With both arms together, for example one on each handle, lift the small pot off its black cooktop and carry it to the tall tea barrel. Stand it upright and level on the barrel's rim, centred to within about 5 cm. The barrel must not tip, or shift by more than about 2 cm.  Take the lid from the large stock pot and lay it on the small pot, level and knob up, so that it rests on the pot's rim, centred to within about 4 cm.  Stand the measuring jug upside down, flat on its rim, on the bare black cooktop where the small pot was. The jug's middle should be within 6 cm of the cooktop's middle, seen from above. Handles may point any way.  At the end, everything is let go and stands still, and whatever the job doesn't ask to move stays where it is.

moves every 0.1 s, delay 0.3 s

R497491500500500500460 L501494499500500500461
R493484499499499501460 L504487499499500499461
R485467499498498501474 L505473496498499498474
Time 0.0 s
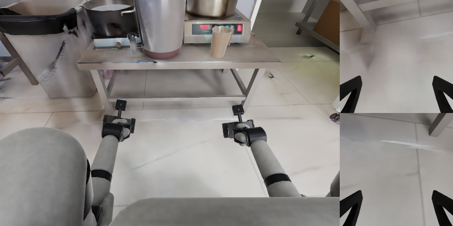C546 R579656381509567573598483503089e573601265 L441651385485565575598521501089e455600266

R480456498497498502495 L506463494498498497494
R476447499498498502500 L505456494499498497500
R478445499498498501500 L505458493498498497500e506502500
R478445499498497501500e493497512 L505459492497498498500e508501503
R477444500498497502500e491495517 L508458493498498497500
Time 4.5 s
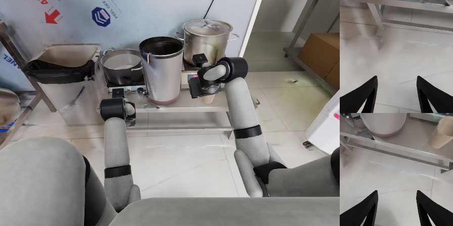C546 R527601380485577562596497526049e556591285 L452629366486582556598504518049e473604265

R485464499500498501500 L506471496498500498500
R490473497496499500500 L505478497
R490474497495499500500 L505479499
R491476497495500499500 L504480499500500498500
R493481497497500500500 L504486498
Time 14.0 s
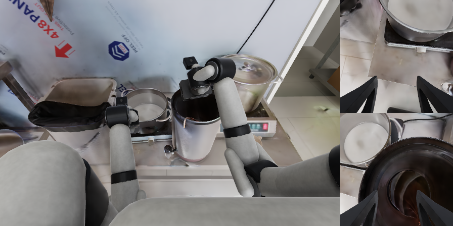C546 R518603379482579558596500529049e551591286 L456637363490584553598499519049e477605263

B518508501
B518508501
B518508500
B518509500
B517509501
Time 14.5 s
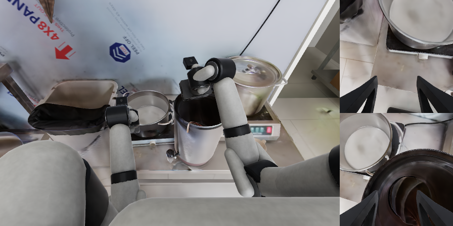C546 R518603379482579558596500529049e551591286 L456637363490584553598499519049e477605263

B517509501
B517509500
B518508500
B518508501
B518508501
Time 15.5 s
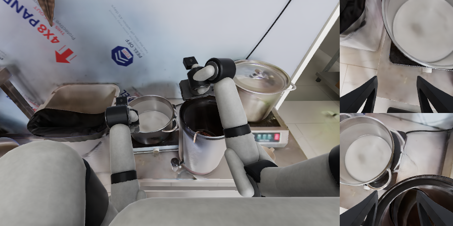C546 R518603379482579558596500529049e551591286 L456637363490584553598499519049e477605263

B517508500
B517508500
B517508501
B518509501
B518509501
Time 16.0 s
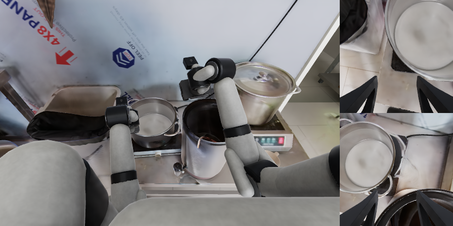C546 R518603379482579558596500529049e551591286 L456637363490584553598499519049e477605263

B518509501
B518509500
B518508500
B518508501
B518508501
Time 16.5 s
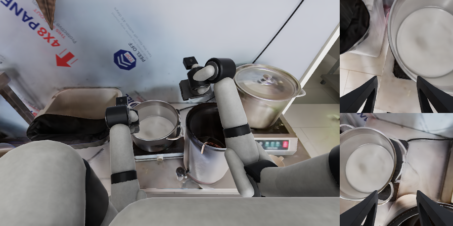C546 R518603379482579558596500529049e552591286 L456637363490584553598499519049e477605263

B517508501
B517509501
B517509500
B518509500
B518509501
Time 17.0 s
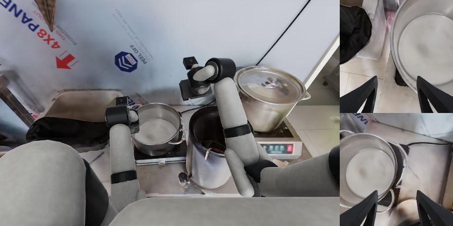C546 R518603379482579558596500529049e551591286 L456637363490584553598499519049e477605263

B518508501
B518508501
B518508500
B518508500
B518509501
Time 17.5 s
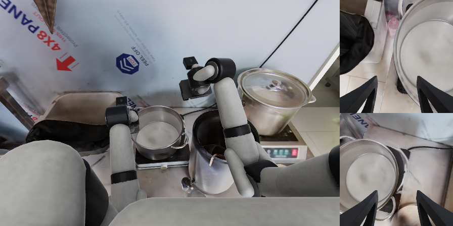C546 R518603379482579558596500529049e551591286 L456637363490584553598499519049e477605263

B517509501
B517509501
B517509501
B518508501
B518508500
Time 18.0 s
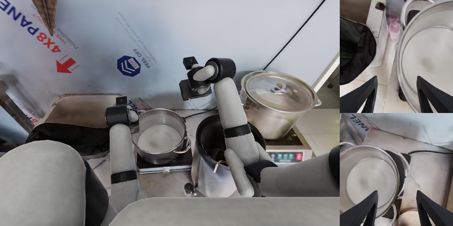C546 R518603379482579558596500529049e552591286 L456637363490584553598499519049e477605263

B518508500
B513506500
B509505500
B504503500
hold
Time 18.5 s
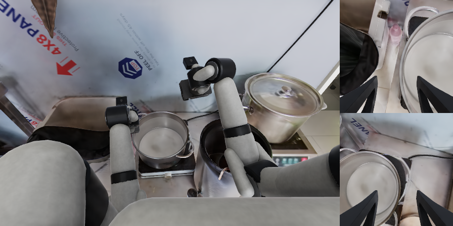C546 R518603379482579558596500529049e552591286 L456637363490584553598499519049e477605262

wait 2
B497499500
B492497500
B488495500
B485493500
B488494500
B492496500
B496497501
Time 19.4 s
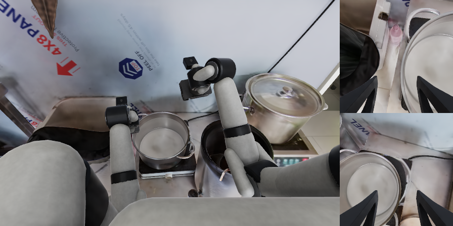C546 R519603379482579558596500529049e551591286 L456637363490584553598499519049e477605263

hold
hold
hold
hold
R500506500499500500500 L500501501
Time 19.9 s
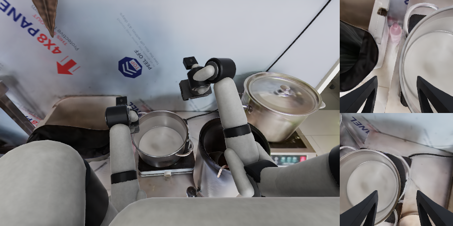C546 R518603379482579558596500529049e551591286 L456637363490584553598499519049e477605263

R500513500497501499500 L500503502
R501527500495501499500 L500507504499501500500
R501535501494502499500 L501511505499502500500
R501529501495502499500e492502497 L501508505
R502530500494502499500e490501498 L500507505499502500500
R499532500493501500500 L500509506
R499534501493501499500 L500509506499502500500
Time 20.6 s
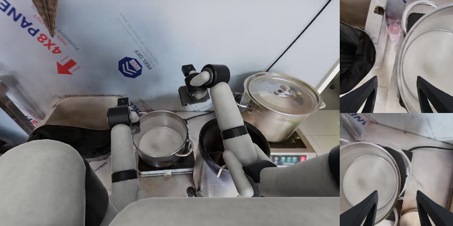C546 R520615379486584552596499527049e551591286 L457640365491585553598499518049e476605264

R503533503494502498500 L499509505499502500500
R501531504495502499500 L499510506499502500500
R500529504495502500500e487496504 L499509506500502500500
R501526503495502500500e486496503 L499507505
R497520503496501500500 L498506503499502500500
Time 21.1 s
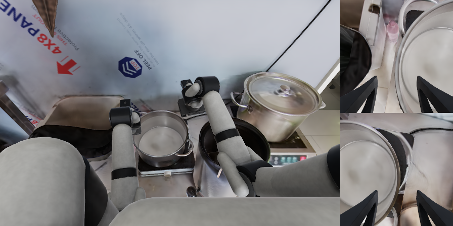C546 R520632379490590542597500525049e548590286 L457644367493586551599500514049e475604265

R497517501 L499505503
R500512503499501500500 L498504503
R501510503498501500500 L499504503
R500508503 L499503502
R500505503 L499502502
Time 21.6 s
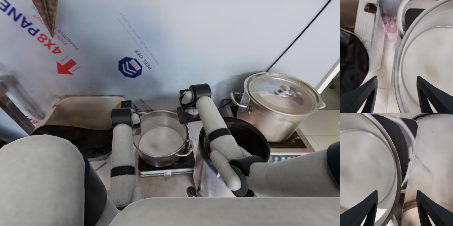C546 R520643379492593536597500523049e544588288 L457647369494586550599500512049e473603267

R500505504500501500500 L499502502
R501507503e493496503 L499503502500501500500
R501506502499501500500 L500503502
R498504502 L500501502
R498503501
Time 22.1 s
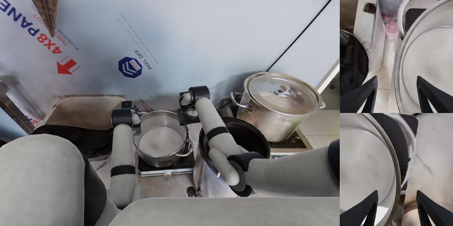C546 R521647379494594533598498522049e543587290 L457649369494586550599500512049e473603267

hold
R499499502
R500499502
hold
hold
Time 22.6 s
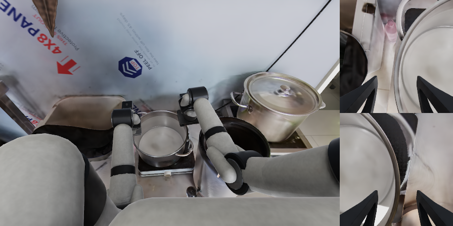C546 R520648380494594532598499522049e542586290 L457649370494586550599500511049e473603267

hold
R498502504500498500500 L500503499498498499500
R497505507500496500500 L500506497497497499500
R499513506501496500500 L500514497497497500500
R502516505 L501518498498497500500
R504519501500499499500 L499519497498497501500
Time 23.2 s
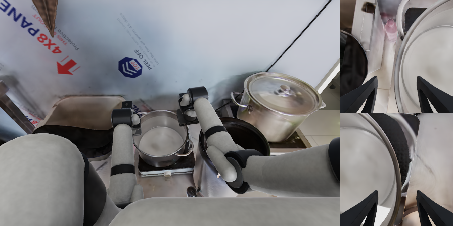C546 R519650381491594532597501524049e542585291 L457650370495587549599499512049e474603268

R503513499 L497510498
R501508500 L498508498
R501507502 L497508499
R500507501 L498510498
R499508499 L498509498
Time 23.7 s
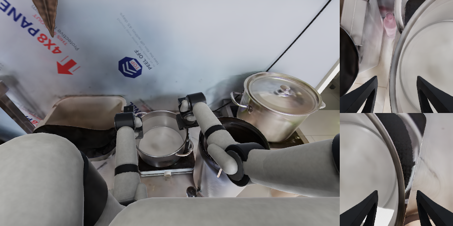C546 R519657382491594532596501526049e542582294 L458656370494588547599499514049e475602269

R500507501 L498508498
R500503501 L497505498
R500502501 L497505498
R500504500 L497506498
R500503500500499499460 L498505498499499501460
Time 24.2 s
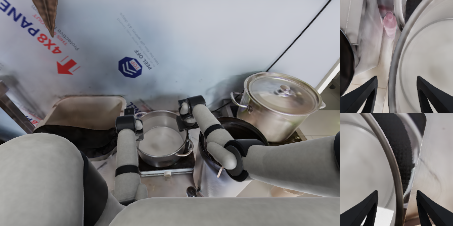C546 R520660382491594533597500526049e542580295 L458660370494588547599499514049e476602269

R500501500499499499460 L498502499499499501460
R499499501500500500464 L498500499500499501464
R499498502501500500485 L497500499500499501484
R499500500500499500490 L499499499500499500490
R500498501500499499490 L499499500500500500490
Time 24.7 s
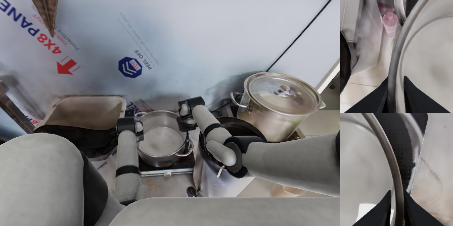C546 R520662382491594532596500526010e542579296 L458662369494588547599499515010e476602269

R500499500500500500490 L499499500500500500490
R500498502
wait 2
R500498501
R500498501
hold
R500496500 L500496499
R499492500 L500492500
R498480502 L498481501
R498469505 L496470503
R496460509 L494459508
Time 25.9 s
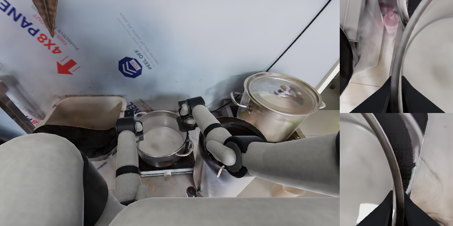C546 R520662382491594532596500526010e542579296 L458662369494588546599499515011e476602269

R497456510 L495455510503500502490
R497455509 L495454510
R497456508 L495454509
R497455507 L495453508
R497453508 L494452509
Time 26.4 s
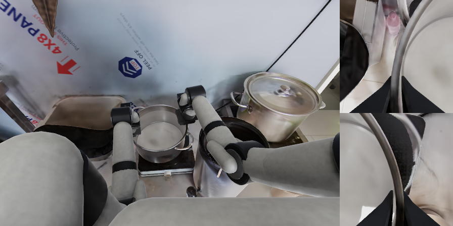C546 R518648382490595531596501527010e542582294 L456649368494589545599499516010e474602270

R499452507 L496451509503501501490
R500452506 L497451507
R498452504 L497450505
R498451503 L496450505504501501490
R499463503 L498462504501500501490
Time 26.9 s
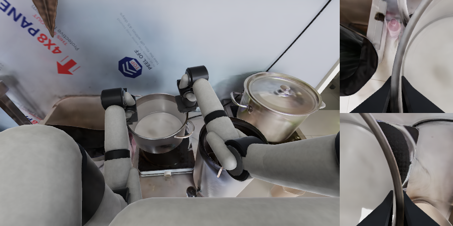C546 R517629383491595531597501526010e541578296 L455630370494589545599499516010e470598275

R498461503 L497460503
R498458502 L498457504503501501490
R499466502 L498463503501500501490
R499461503 L497459503
R500457502 L498457504503501501490
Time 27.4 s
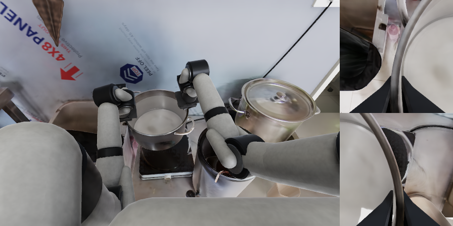C546 R517627383491595531597501526010e541579296 L455628370494589546599498515011e467598275

R500466502 L499464503500500501490
R500462503 L498460502
R500457501 L498457503503500501490
R500466502 L499464503500500501490
R505466498 L504464498
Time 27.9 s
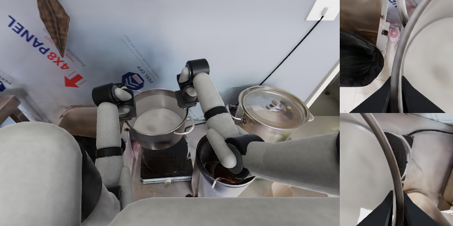C546 R517626383491595531596501526010e542579296 L455627370494588546599498515011e467598275

R511466492 L509465495502501501490
R509474494 L507471495500500501490
R516482488501501499490 L514479491499501500490
R523486480501502499490 L519482485500502501490
R525488478 L523484484
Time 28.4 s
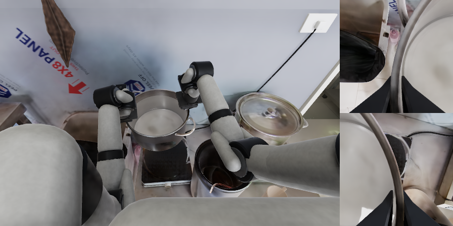C546 R518626381490594531597501526010e545582294 L456628369494588547599499515011e468600273

R524491479500503499490 L521487485501502500490
R521492483501503498490 L518488488
R518494484 L515490490501502500490
R515493488 L512489493
R512492492501501500490 L510488496
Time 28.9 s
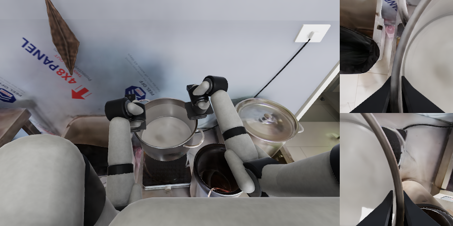C546 R528634371491594532597501523010e553591286 L466636360495589545599500512010e473604265

R509494493 L507489497502501500490
R508495494 L506491498
R508495495 L506491500e511496496
R509495495500501499490 L506490500502502500490e513494496
R508495496 L506490500
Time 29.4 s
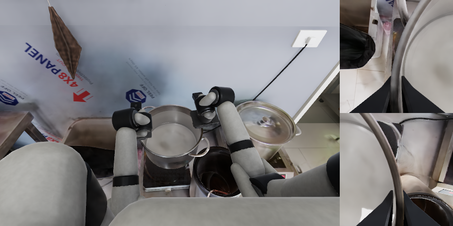C546 R532638367492594532598501522010e556595280 L470640356496589545599500511010e475606260

R508495495500502499490 L506490499
R507495497 L505491501
R505495499 L504491503
R505495502 L503491505
R505495502 L503491505
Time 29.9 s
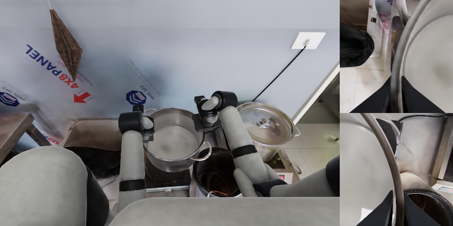C546 R534641364492595531598501521010e557597278 L471642354496590544600500509011e479607258

R505495502 L503491505
R504495502 L502491505
R503497502 L501493504
R502498501 L501494503
R502498501 L501495503
R502498500 L500495503
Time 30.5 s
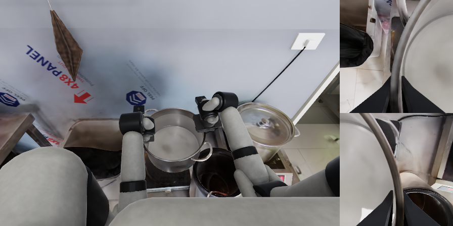C546 R535640364492594532598501520010e557597277 L472642354496589545600500509011e479606258

L500497502
L500498501
L499498501
L499498501
hold
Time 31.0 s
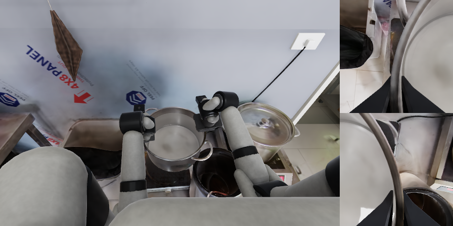C546 R535639364493594533598501520010e558597277 L472641355496589546600500509011e479606258

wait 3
B497496500
B494491500
B492487499
B490484499
B490483500
B490483500
B490484500
B490484500
B490484500
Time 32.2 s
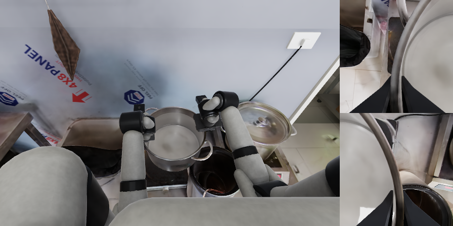C546 R535639364493594533598501520010e557597277 L472641355496589546600500509011e479606258

B490484500
B490483500
B490483500
B490483500
B490483500
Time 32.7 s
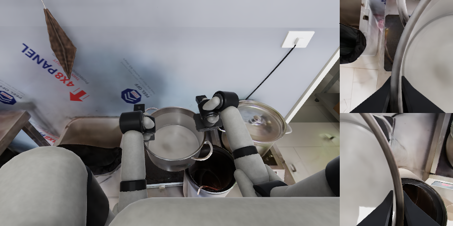C546 R535639364493594533598501520010e557597277 L472641355496589546600500509011e479606258

B490483500
B490484500
B490484500
B490484500
B490483499
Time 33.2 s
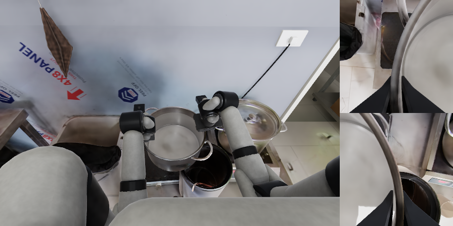C546 R535639364493594533598501520010e557597277 L472641355496589546600500509011e479606258

B490483499
B490483500
B489483500
B489484500
B489484500
